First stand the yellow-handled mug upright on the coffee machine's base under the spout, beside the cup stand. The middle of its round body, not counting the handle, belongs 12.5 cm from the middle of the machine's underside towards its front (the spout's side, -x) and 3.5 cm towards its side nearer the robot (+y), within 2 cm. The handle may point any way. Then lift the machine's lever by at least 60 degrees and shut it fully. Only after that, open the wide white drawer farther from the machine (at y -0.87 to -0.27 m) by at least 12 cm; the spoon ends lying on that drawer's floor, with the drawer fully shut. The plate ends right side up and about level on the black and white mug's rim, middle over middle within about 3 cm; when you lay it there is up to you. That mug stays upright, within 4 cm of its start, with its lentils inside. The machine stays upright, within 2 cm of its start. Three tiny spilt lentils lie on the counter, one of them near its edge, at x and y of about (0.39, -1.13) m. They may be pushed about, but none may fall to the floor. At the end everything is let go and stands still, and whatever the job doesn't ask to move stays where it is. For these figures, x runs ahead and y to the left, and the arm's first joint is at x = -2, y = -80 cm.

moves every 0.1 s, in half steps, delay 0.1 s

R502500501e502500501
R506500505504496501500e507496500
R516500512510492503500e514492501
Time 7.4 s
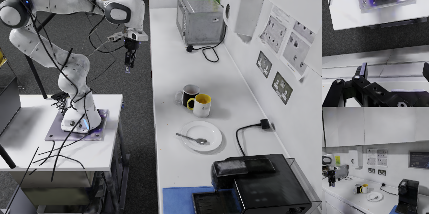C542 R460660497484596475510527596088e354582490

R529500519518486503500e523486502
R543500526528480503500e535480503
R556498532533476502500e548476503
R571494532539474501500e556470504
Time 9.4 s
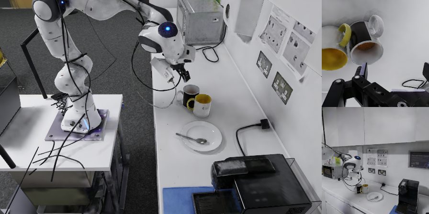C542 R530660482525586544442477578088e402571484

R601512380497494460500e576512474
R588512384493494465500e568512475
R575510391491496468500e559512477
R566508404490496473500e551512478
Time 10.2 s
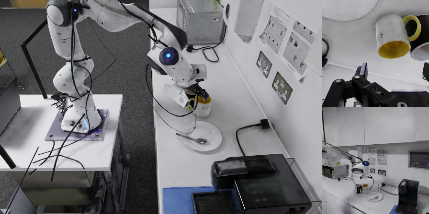C542 R546665455544580540436497577088e416573478

R519492484499500492500
R516490489500498493500
R513490489499500494500
R513490489499500494500
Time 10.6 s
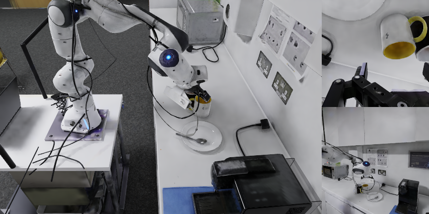C542 R547665454545580540436498577088e417573478

R512490491
R509492492
R506496495
R505500496
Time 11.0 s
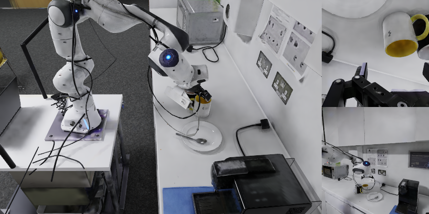C542 R548664453547579540436500577088e418574477

R503500500
hold
hold
hold
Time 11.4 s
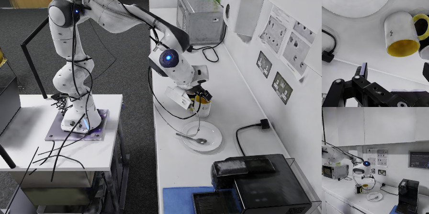C542 R549664453547579540436500577088e418574477

hold
R511514513500500500460
R522528521500498500460
R540554537500498500460
R554574548500498500464
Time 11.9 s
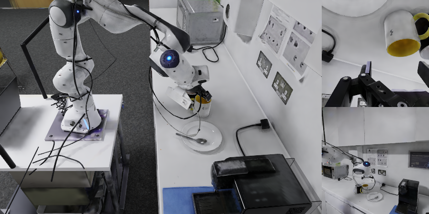C542 R551666455547579540436500576066e421575477

R559584548499498502474
R558586546499498502484
R548576533499498502493
R538564523
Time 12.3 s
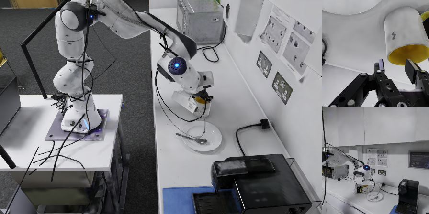C542 R558679462546579540435499576040e429578477

R529552514
R524542511
R517524507
R511512506
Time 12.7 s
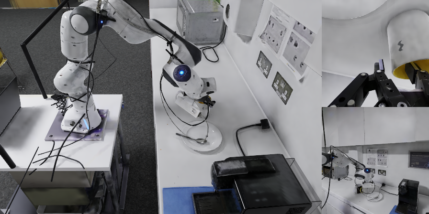C542 R561687464546579540435499576040e435580476

R506502505
R504496505
R502496504
R502496504
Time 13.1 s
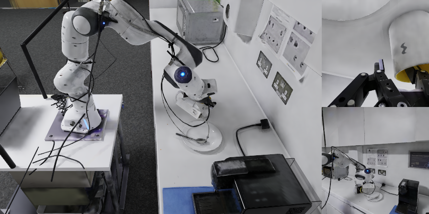C542 R562687464546579540435499576040e436581476

R501498506
hold
hold
hold
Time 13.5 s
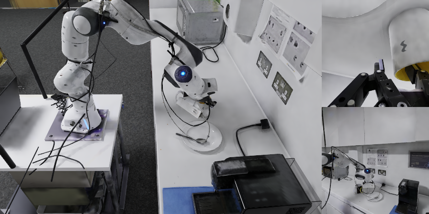C542 R563687465546579540435500576040e436581476

R497500498
R497500498
R497500498
R497500498
hold
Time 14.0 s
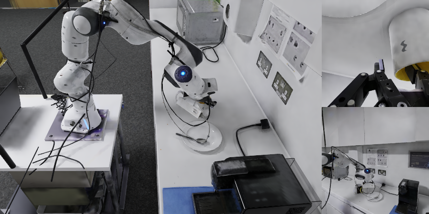C542 R562687464546579540435500576040e436581477

hold
hold
hold
R497498500500500500460
R497498500500500500460
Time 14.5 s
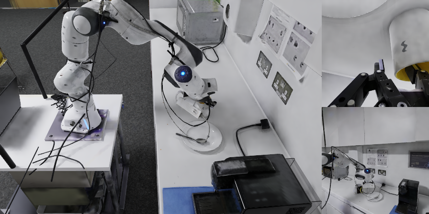C542 R562687464546579540435500576038e436581477

R497496500500500500462
R497494500500500500472
R497494500500500500482
R497494500500500500491
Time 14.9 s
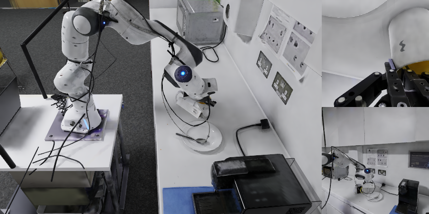C542 R563687464546579540435500576009e436581477

R500470497500500500491
R501446496500500500491
R505404484
R509364474
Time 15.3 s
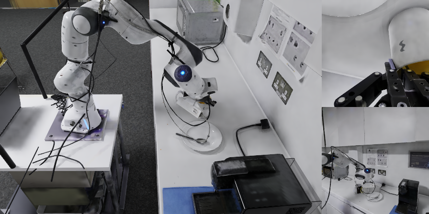C542 R563684463547579539435501576009e434580477

R492364430503510502491
R473380388503518502491
R449426350504526505491
R431464330502528507491
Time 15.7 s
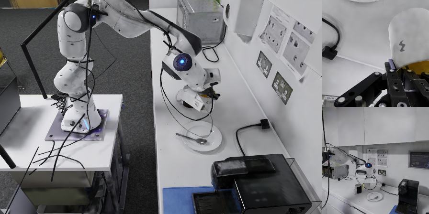C542 R562667450551578536440503580009e429578475

R425490323504530508491
R421500327504530508491
R423502331502530507491
R426500334504528505491
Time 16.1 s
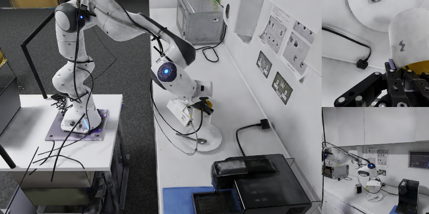C542 R551667421556578527454502589009e426577471

R432500333502526504491
R436502331503526502491
R444502330503524502491
R453502328504522501491
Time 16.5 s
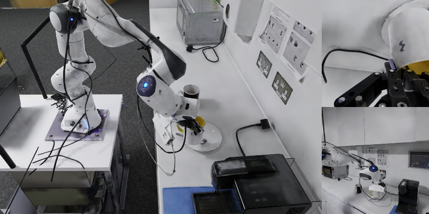C542 R538668396558579518469501595009e425578466

R461504327503522500491
R465504325503522500491
R468508325503520500491
R468508325503520500491
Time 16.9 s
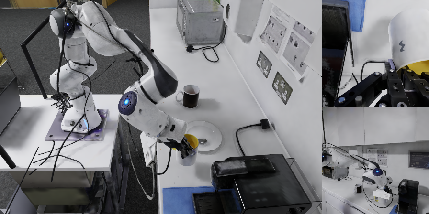C542 R528670370560580510482501598009e428582458

R472508333504518498491
R474508339504516498491
R485504372504512498491
R495502402503508500491
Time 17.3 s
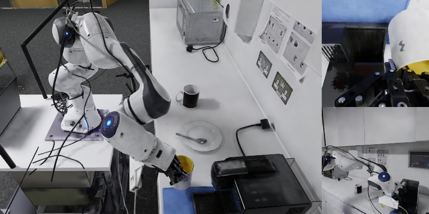C542 R521672348561579504492501600009e432587450

R508498442
R515494469
R518490486506500499491
R514490491507500498491
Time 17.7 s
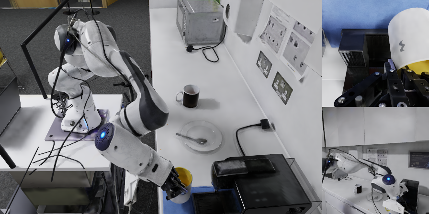C542 R521673341560580503493502600009e434591445

R509490492507502498491
R504494491
R501498496
hold
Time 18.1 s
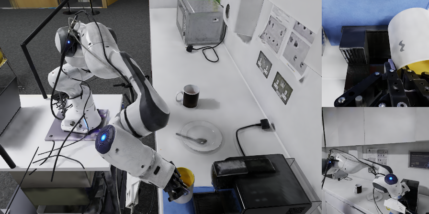C542 R521671340561579504493500600009e434593444

R502500504
R504500505
R502500504
hold
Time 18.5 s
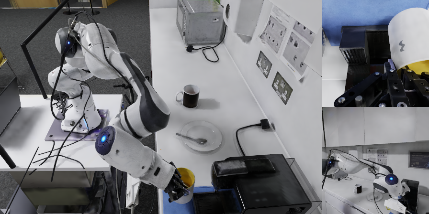C542 R522672340561579505493499600009e435593443

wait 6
R519504494
R538510488
R567518477
R588526465500502503491
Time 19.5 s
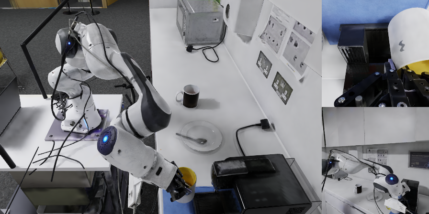C542 R525672340562579505493499600009e436595442

R596536457
R599540454
R577546460
R555548466
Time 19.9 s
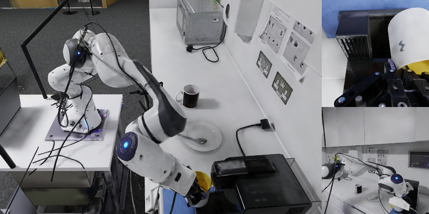C542 R538676337561579505494498600009e441603438

R532542474
R517536480
R509520487
R509510492
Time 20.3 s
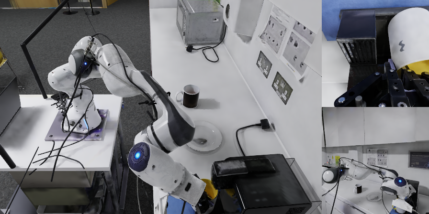C542 R541681334561579505494498600009e444609435

R508506496
R508506496
R507506498
R507506498
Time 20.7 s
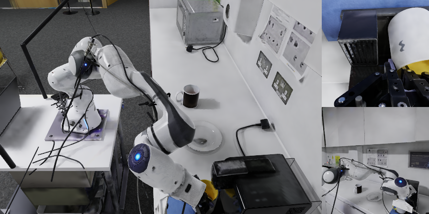C542 R541681334561579505494499600009e444610434

R505506496
R504506498
R503506500
R500506500
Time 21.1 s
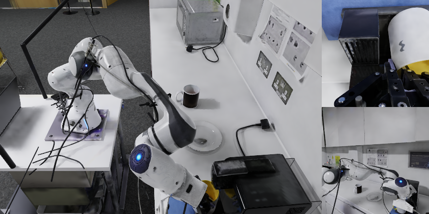C542 R542681334561579504494499600009e445611434

R500506500
R500506500
R500504500
R499504502
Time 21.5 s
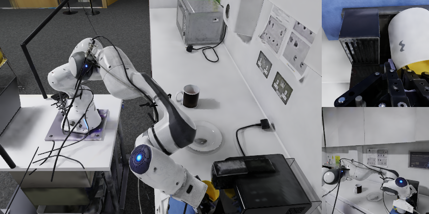C542 R542681334561579505494499600009e445611434

R499504502
R499504502
R499504502
R499504502
R499504502502500501525
R499502502502500501525
R497502500502500501525
R496498499499500502516
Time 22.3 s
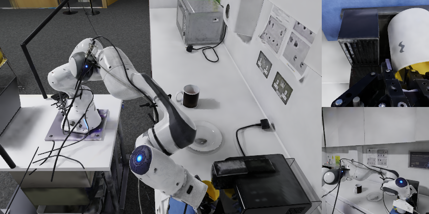C542 R542682334561579505494498600027e445611433

R481474499500500500506
R465450497
R444420501500500493535
R428392509502500484536
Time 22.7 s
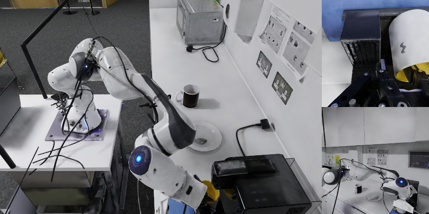C542 R540680332561579504494499600035e443609434

R423374530502500460535
R419370552502498437525
R422374572502496420516
R424380586501496411507
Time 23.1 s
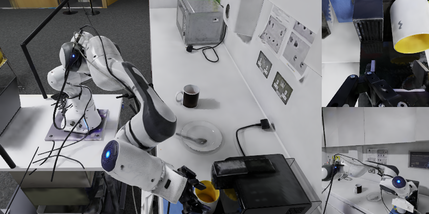C542 R533661331580560504496498600070e435600436

R449398586501496411500
R473412580499498410500
R508434563498500412500
R530452547498500412500
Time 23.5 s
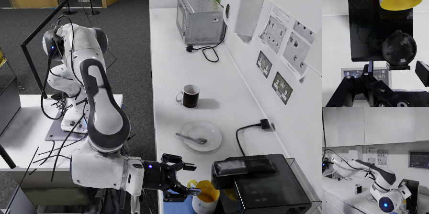C542 R529645338599516506494497600070e426593437

R541468532498502419500
R543478519499502424500
R549492511497502443500
R552498506497502460500
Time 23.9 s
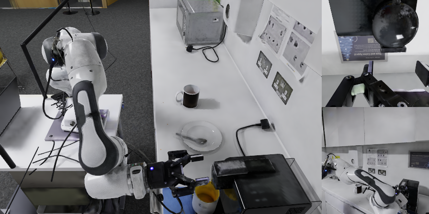C542 R536641341597476505494497600070e427597433

R554500505495502476500
R555498506494500488500
R538498506494500495500
R522498507494500498500
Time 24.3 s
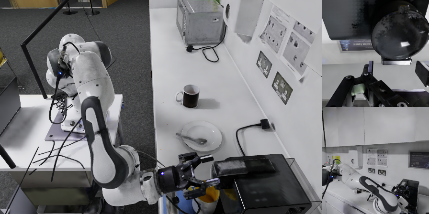C542 R544641342594466505494498600070e430603429

R512502504
R506504505
R505504506
R504504508
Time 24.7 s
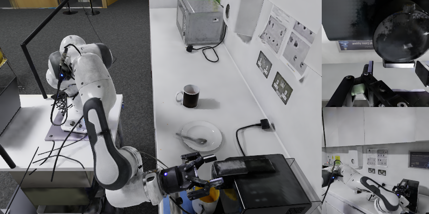C542 R544640341594466505494499600070e430604428

R504504508
R504504508
R502506504
R500506503
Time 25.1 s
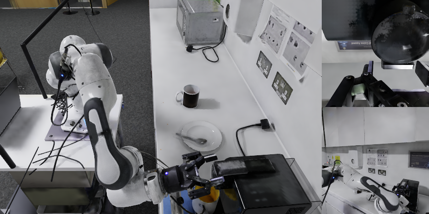C542 R545640342594465506494500600070e430604428

R499504502
R497504500
hold
hold
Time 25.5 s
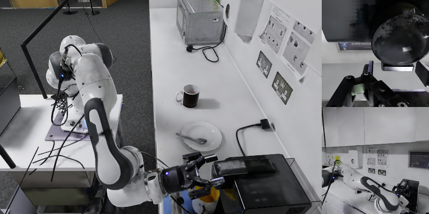C542 R545641342594466505494500600070e430604428

R498498503
R498498503
R498496503
R498496503
R498498503500500503460
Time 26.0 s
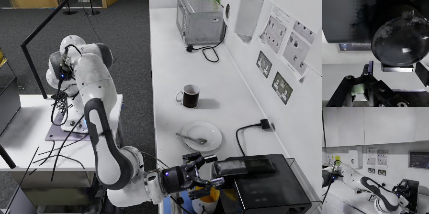C542 R545641342594466505494500600070e430604428

R495498504500500503460
R495498504502500504460
R498496503501498506460
R500492503501498513460
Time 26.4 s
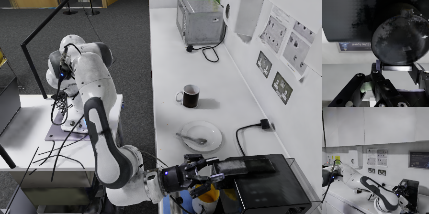C542 R545641342594467505495500600044e430603429

R502488501500498520460
R504480501499498534460
R506474502498498546460
R510468503498498556490
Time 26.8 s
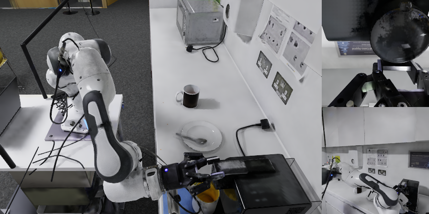C542 R545639342597478505495500600044e429599432

R513464502498500563490
R520462503498500570490
R525462503498498573490
R532464504497498575490
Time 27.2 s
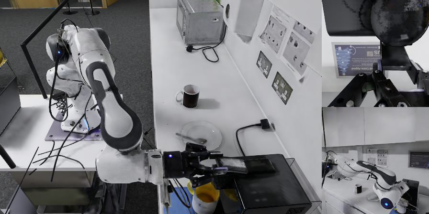C542 R547634342599512505495500600044e429593439

R536466502497498575490
R540470502499498572490
R543474502499498569490
R544480500500498564490
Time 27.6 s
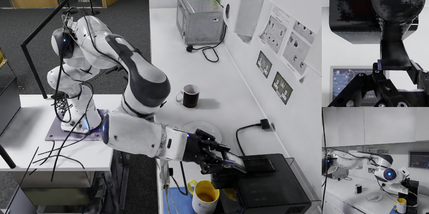C542 R550630343588547504495501600044e433593442

R546484499500498560490
R541490498500498550490
R540494500501498543490
R532498501500498530490
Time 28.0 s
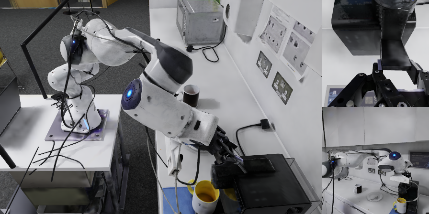C542 R554628343574567504495500600044e439599440

R528500503500498520490
R523502502501500513490
R519504501501500508490
R516504502501500506490
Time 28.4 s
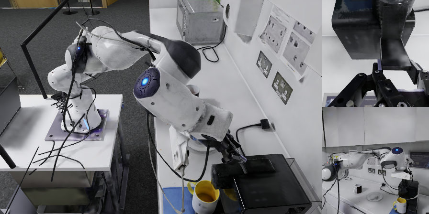C542 R555627343569572504494500600044e442605436

R516504502
R516504502
R514504501
R514504501
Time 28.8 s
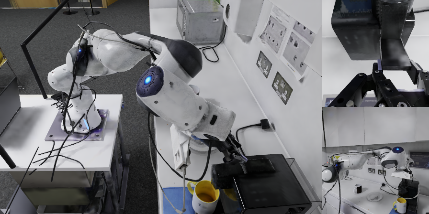C542 R556627343568573505494499600044e443607435

R513504502
R513506502
R513506502
R513506502
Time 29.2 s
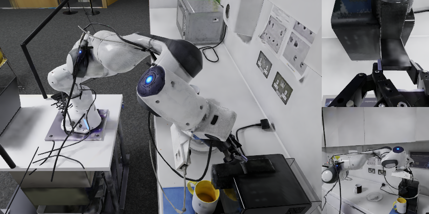C542 R556627343568573505494499600044e442607434

R513506502
R512506501
R513506502
R512506501
R507506500499500492490
R503508500499500484490
R496510499500500470490
R489512502501502458490
R480518503499502447490
R472524504498502442490
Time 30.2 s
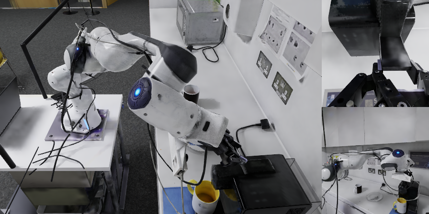C542 R555627342578562508493496600044e439602437

R465532504496504435490
R461538506495506432490
R462544507497508430490
R464548508497510430490
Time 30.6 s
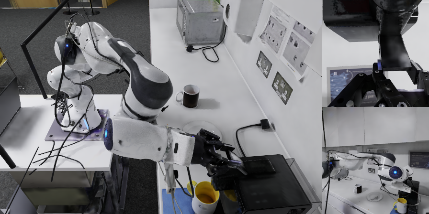C542 R551629341595531511490496599044e433596438

R468550509497510433490
R472552507499512434490
R479552505499510437490
R485550504500510440490
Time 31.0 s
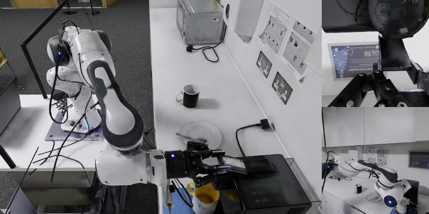C542 R546635342599495509491497600044e429597435

R489542504498508446490
R495538504498508452490
R498528506496508465490
R501522506496508475490
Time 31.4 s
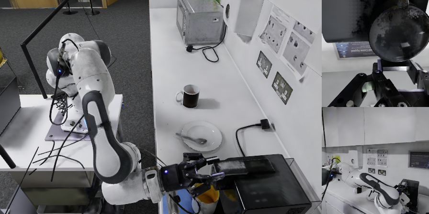C542 R545641342595470507491497600044e429603429

R501510506495506486490
R501510506494506495490
R501510506494506498490
R502510507494506498490
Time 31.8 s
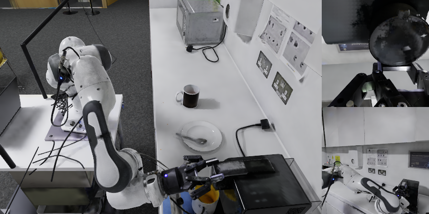C542 R545641342593464507492497600044e430605427

R502510507494506498490
R502510507494506498490
R502510507493506500490
R502510507494506501490
R502510507494504501490
R502510507496504502490
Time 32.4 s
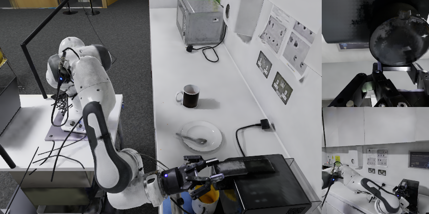C542 R545641342593463506493498600044e429606426

R502510507
R502510507
R502510507
R502508507496502505536
